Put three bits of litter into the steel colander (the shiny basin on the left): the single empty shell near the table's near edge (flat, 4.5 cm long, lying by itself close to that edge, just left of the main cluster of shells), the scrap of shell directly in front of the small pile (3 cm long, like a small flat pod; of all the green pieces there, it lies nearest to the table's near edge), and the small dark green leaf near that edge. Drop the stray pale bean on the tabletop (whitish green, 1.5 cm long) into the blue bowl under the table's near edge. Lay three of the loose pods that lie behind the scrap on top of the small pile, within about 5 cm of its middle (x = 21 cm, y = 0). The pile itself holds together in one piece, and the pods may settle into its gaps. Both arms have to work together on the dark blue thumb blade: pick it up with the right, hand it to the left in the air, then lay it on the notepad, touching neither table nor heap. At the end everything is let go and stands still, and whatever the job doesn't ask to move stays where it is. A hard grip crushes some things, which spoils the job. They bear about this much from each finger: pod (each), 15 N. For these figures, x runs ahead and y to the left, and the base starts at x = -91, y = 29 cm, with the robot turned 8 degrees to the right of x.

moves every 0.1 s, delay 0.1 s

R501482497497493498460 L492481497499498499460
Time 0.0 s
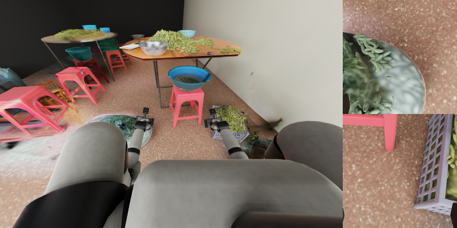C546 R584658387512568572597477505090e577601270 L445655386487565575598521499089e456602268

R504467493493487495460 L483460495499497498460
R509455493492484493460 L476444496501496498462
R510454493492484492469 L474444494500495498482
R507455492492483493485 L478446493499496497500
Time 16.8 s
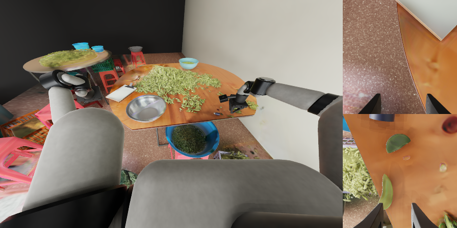C546 R598614364501600502514498599023e617541277 L392590368479577560594499534037e428582277

R496508498
R497507500
R498508499
R498508499
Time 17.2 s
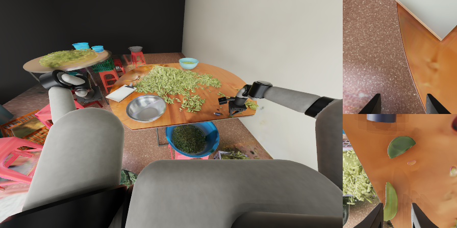C546 R597617363501600502517497598023e617543277 L392590368479577560594499534037e428582277

R498505500
R499505501
R501506501
R500506500500500500495
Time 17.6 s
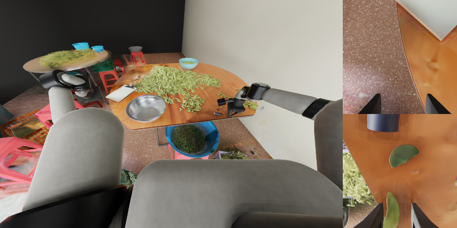C546 R597619363500600502517498598023e617544277 L392590368479577560594499534037e428582277

R500503500500500500495
R500501500500500500492
R500501500500500500492
R500501501500500500493
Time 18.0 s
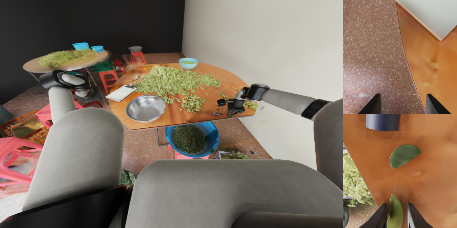C546 R597620362500600502517498598015e616544277 L392590368479577560594499534037e428582277

R500501501500500500494
R500501501500500500495
R501501501501500500495
R501501501501500500495
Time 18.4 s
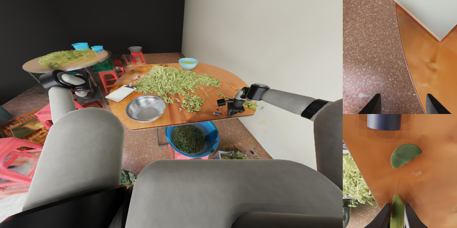C546 R600622359500600502518498598012e619546274 L396592366479577560594499533037e431584274

R501501501501500500506
hold
hold
hold
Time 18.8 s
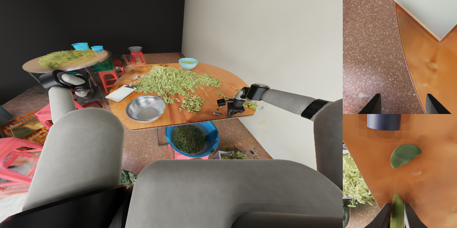C546 R600622359500600502518498598012e619546274 L396592366479577560594499533037e431584274

hold
R497485501501499500500
R493470501502498500500
R480468501502497500500
R473473501
R467483501501498500500
R462490501501497500500
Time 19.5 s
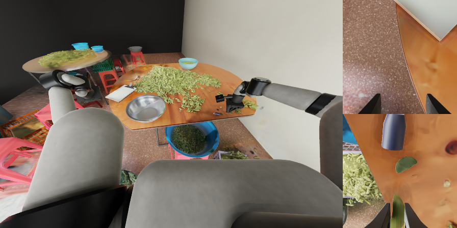C546 R593613359500600505515495599012e619543274 L396592366479577560594499533037e431584274

R460492500501497500500
R461491500501497501500
R461489502501497501500
R462487503501497500500
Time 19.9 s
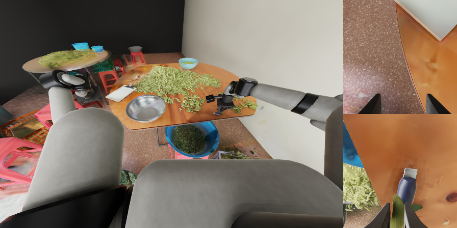C546 R579612359500600505512495599012e616545278 L396592366479577560594499533037e431584274

R460489501501497500500
R460489501501497501500e486494516
R461489502502497501500e485492517
R463487504503498500500
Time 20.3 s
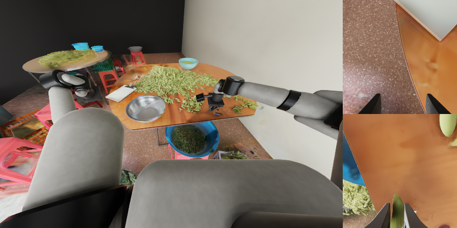C546 R564610359500600506507494600012e611545284 L396592366479577560594499533037e431584274

R465488504502498500500
R463490502
R463490502501498500500
R463490501501498500500
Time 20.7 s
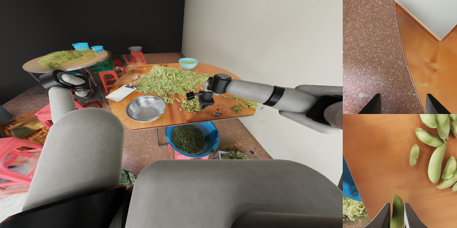C546 R550607360500600509504492600012e605545291 L396592366479577560594499533037e431584274

R463489501501497501500e479490517
R463489502501498501500e478488516
R464488503502498500500
R462489502502498500500
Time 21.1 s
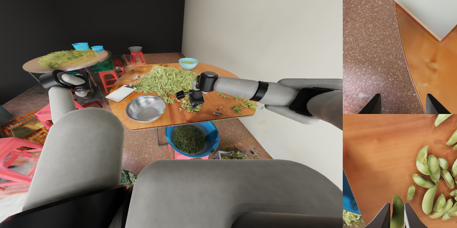C546 R536605360499600510500490600012e596543297 L396592366479577560594499533037e431584274

R462491500502497500500
R463492500
R463491500501498500500
R463491500501498500500e472490512
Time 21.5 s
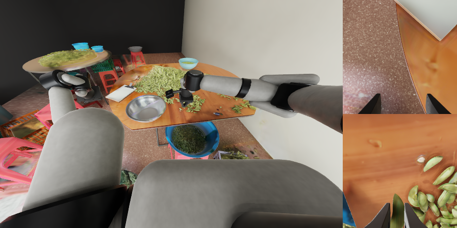C546 R521603361499599512497488599012e587543303 L396592366479577560594499533037e431584274

R463492498501497500500e471489510
R463491499501497500500
R462492498501498500500
R462494497501498500500
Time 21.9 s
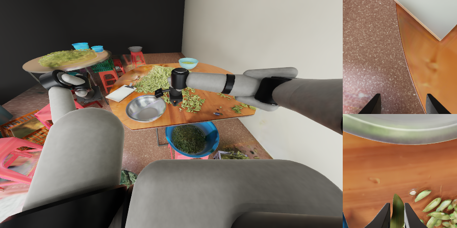C546 R507601361498599514493486599012e575541307 L396592366479577560594499533037e431584274

R462495496501497500500
R463495496
R464497496501498500500
R463499495
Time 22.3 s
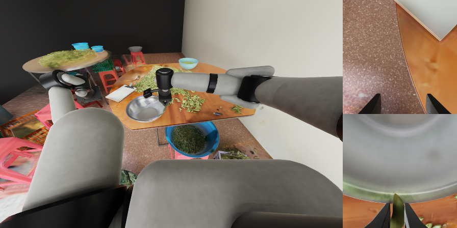C546 R493600361498599515490484598012e563541309 L396592366479577560594499533037e431584274

R464505495501497500500
R465509496
R468516496e471506498
R471522496500498501500
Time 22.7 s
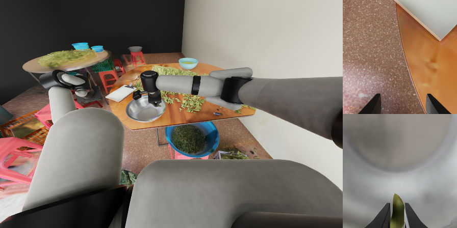C546 R480602360498598518488482598012e551543309 L396592366479577560594499533037e431584274

R476527495
R480530495
R488527497
R492522497
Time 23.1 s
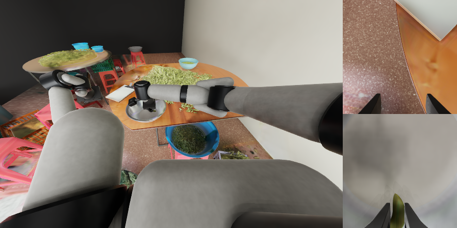C546 R471613360497598518486482597012e543548308 L396592366479577560594499533037e431584274

R496511499500500500514
R499503499500500500511
R499498499500500500507
R499497500
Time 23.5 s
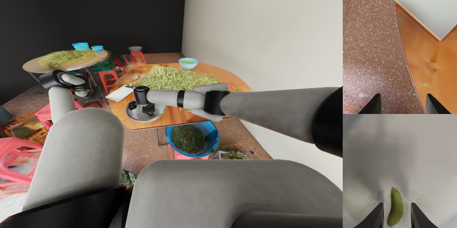C546 R470618359497598518487482598023e541552307 L396592366479577560594499533037e431584274

R499497500
R500498499
R505485500499503500500
R509472500498505500500
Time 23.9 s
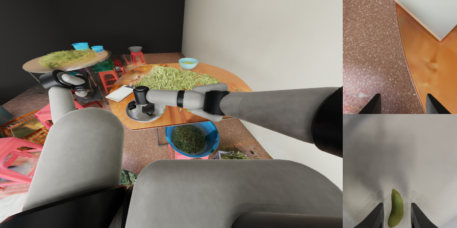C546 R470618359497598517487483598023e541551307 L396592366479577560594499533037e431584274

R514464501499507500500
R519464502499507501500
R526471502498507501500
R531475504498508500500
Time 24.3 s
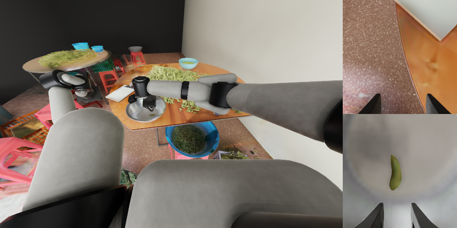C546 R475606358498599516494484599023e545545308 L396592366479577560594499533037e431584274

R535483505498508500500
R536487504499508500500
R538494503498508500500
R539498504498508500500
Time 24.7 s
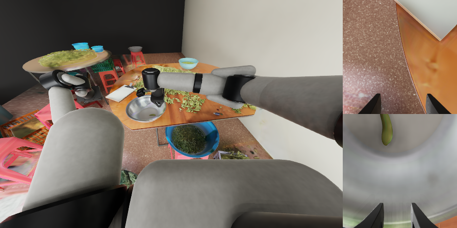C546 R488600360500599515503485599023e555541309 L396592366479577560594500533037e431584274

R539500504498508501500
R539501503498508501500e529494497
R539502502498508501500e528493496
R540501503499508500500
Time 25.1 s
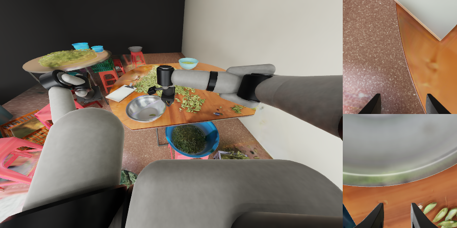C546 R502601361500599512513488598023e566540309 L396592366479577560594500533037e431584274

R539500502499507500500
R538501501499507501500
R539502501499508501500
R539505499498508500500
